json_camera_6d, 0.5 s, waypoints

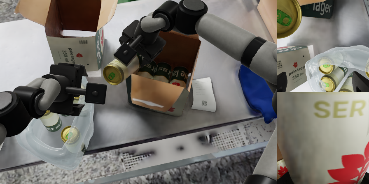R -9 -94 942, -29 53 80, -78 -61 12, 56. L -137 -5 825, 36 3 93, -12 99 2, 68. Camera 1100, 0 -44 -90
{"right": {"position": [-0.009, -0.094, 0.942], "rotation": [-0.549, 0.591, -0.591, -0.784, -0.610, 0.118], "gripper": 0.056}, "left": {"position": [-0.137, -0.005, 0.825], "rotation": [0.927, 0.116, -0.358, -0.118, 0.993, 0.017], "gripper": 0.068}}

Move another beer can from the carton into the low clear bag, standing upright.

{"right": {"position": [-0.015, -0.094, 0.929], "rotation": [-0.576, 0.446, -0.685, -0.700, -0.702, 0.132], "gripper": 0.042}, "left": {"position": [-0.120, -0.029, 0.799], "rotation": [0.899, 0.089, -0.429, -0.027, 0.989, 0.148], "gripper": 0.073}}
